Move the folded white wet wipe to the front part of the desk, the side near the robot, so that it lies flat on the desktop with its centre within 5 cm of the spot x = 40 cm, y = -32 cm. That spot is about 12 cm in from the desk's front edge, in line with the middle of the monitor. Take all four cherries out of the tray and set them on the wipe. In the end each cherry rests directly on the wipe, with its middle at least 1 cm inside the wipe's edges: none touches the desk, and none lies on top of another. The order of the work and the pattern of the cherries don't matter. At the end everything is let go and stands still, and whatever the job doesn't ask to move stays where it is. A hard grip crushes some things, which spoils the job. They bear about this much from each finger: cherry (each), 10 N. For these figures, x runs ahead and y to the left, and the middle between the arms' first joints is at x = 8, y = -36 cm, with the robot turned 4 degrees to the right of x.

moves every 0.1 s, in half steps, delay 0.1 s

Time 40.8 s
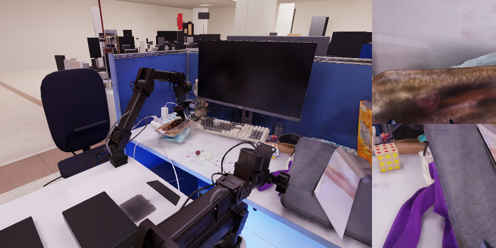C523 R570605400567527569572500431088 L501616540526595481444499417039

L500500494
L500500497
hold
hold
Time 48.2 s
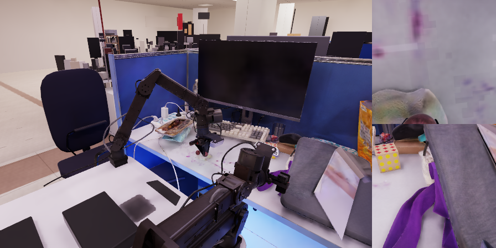C523 R570605400567527569572500431088 L523634468511598485425499434018

L501518501
L503512503
L501506501
L501504501
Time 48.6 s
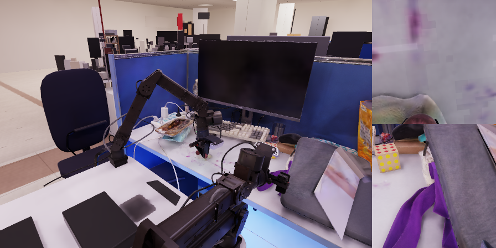C523 R570605400567527569572500431088 L523636468511598485425499434018

L501504501
L501504501
L500504503
hold
hold
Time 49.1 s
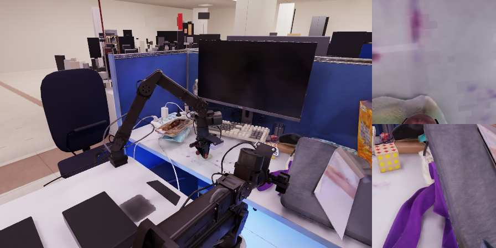C523 R570605400567527569572500431088 L523637468512598485425499433018

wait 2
L500500500500502500518
L500500500500502500518
L500500500500500500510
hold
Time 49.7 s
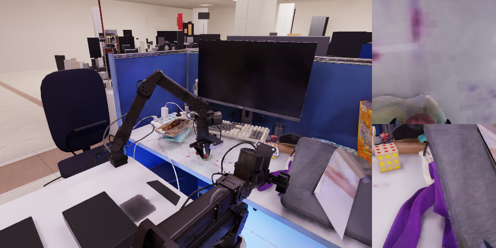C523 R570605400567527569572500431088 L523637468512598485425499433035

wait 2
L499470501
L499440504
L490414527500486500500
L482406547500472500500
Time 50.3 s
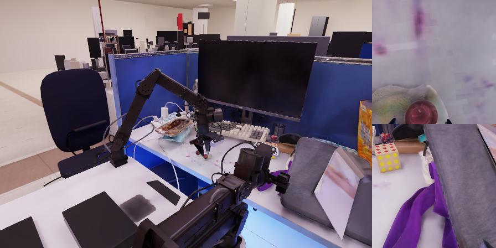C523 R570605400567527569572500431088 L523631469511598485426499433035

L472428562500466500500
L470450567500466500500
L475468554500472500500
L476476555500472500500
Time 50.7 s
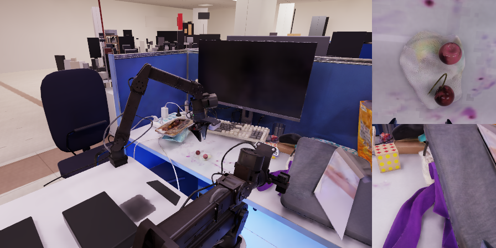C523 R570605400567527569572500431088 L519619481515598488441499419035

L475478562499470499500
L477484551499476499500
L477488551499476499500
L476490555499474499500
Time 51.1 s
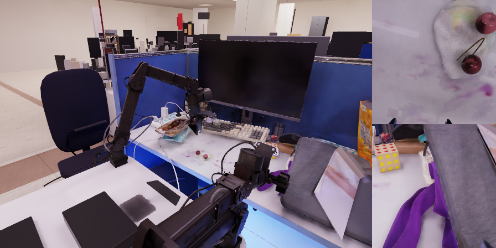C523 R570605400567527569572500431088 L515616492517598491456499410035

L480490548499478499500
L479492552499476499500
L477492557499474499500
L482492550500476497500
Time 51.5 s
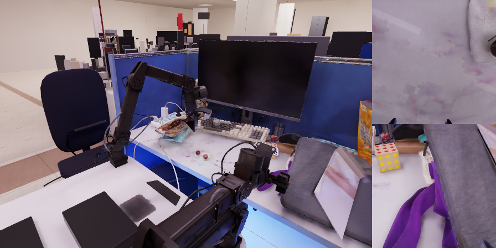C523 R570605400567527569572500431088 L511615502518598493470499405035

L482494552500476497500
L480494559500474497500
L482494555500476497500
L483498557500474497500
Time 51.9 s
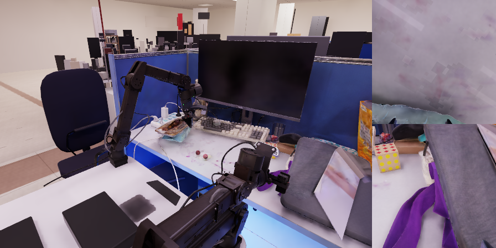C523 R570605400567527569572500431088 L506615514519598497487499401035

L482500561500472497500
L482500558500474497500
L482500561500474497500
L482500561500474497500
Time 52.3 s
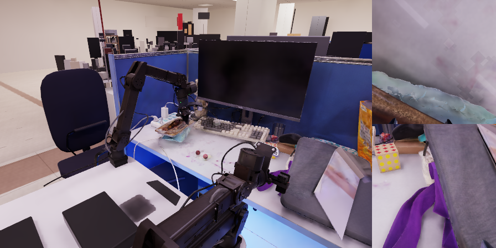C523 R570605400567527569572500431088 L501615525520598500504499400035

L482500561500474497500
L489498540500482497500
L493498530500486497500
L494496528500488497500
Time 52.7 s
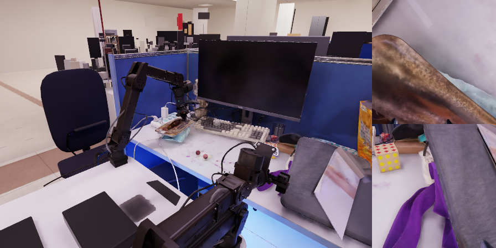C523 R570605400567527569572500431088 L498616535520598503518499402035

L493498530500486497500
L492498525499488499500
L496498521500490500500
L496498516500492500500
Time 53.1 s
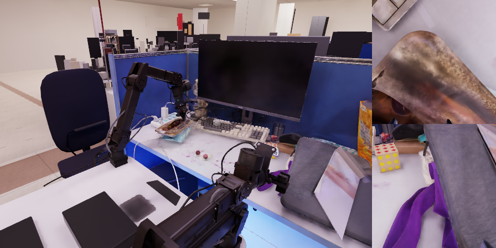C523 R570605400567527569572500431088 L496616540520598505526499403035

L494498514500492500500
L494498514500492500500
L494498517501494499500
L494498514501494499500
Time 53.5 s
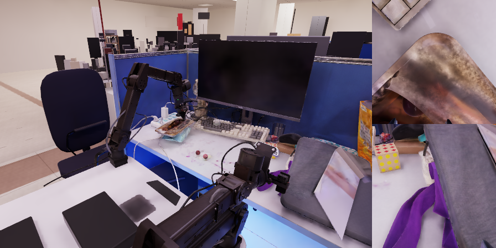C523 R570605400567527569572500431088 L495616542520598505529499404035

L500498508
L503496506
L504496504
L503496503
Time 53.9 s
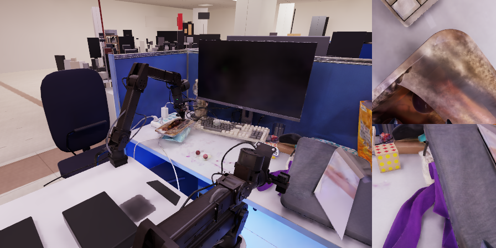C523 R570605400567527569572500431088 L494616544520598506532499405035

hold
hold
L504514501
L506526500
L504532499
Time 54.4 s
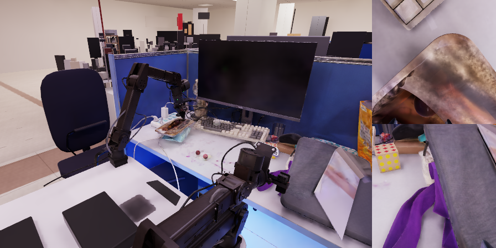C523 R570605400567527569572500431088 L495617544521598506532499405035

L503526497
L503520500
L503516500
L501518499
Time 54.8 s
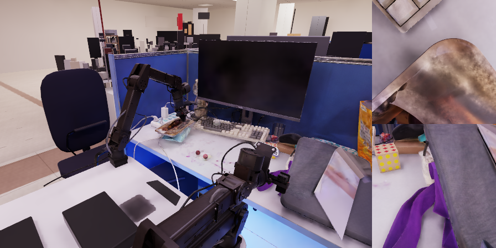C523 R570605400567527569572500431088 L495621544521598506532499405035

L500518500
L500518500
L500514500
L499508499499500501495
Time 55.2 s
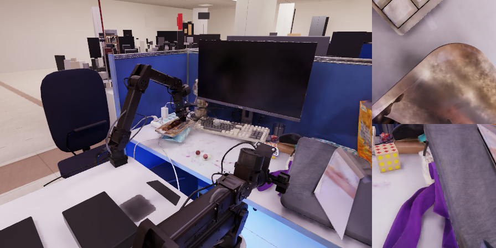C523 R570605400567527569572500431088 L496624544521598506532499405035

L499504499499500501495
L499504499499500501495
L499502499500500500495
L499500499500500500495
